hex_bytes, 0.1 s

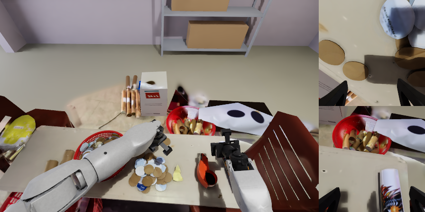R 332 740 428, 5 63 77, 99 -13 4, 89. L -13 811 462, 0 99 17, -72 12 -69, 63. Base. Camera 880, 1 73 69, 100 -1 0

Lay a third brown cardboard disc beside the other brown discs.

80080080080080080001F88F9217B07ED7E16A64BF800800800
